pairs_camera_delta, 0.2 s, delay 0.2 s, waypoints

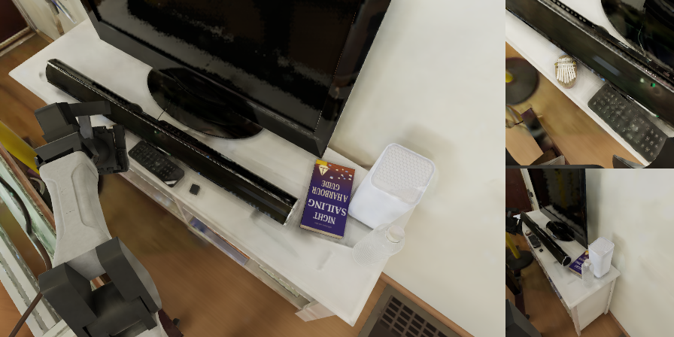R -324 -6 762, -5 -15 99, 99 -10 4, 55. Camera 777, 2 -46 -89

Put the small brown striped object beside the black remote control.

position x=+7 y=-15 z=-38 rotation rx=+4.5 ry=-0.6 rz=+3.0 grip=-1
